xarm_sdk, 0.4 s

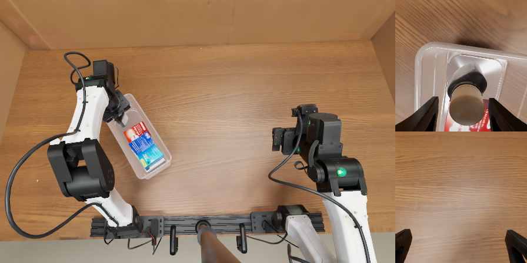R 253 -248 234, 63 0 -77, 0 -100 0, 94. L 390 315 107, 13 16 -98, 64 -77 -4, 49. Camera 23 29 900, 34 -1 -94, -3 -100 -1
right.set_servo_cartesian([252.8, -248.0, 234.5, -180.0, -39.4, 0.0])
right.set_gripper_position(844)
left.set_servo_cartesian([389.9, 315.4, 107.5, -177.6, -11.4, 39.3])
left.set_gripper_position(438)

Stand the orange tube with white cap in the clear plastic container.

right.set_servo_cartesian([252.8, -248.0, 234.4, -180.0, -39.4, 0.1])
right.set_gripper_position(850)
left.set_servo_cartesian([333.6, 401.2, 169.2, -179.8, -17.7, 36.7])
left.set_gripper_position(534)
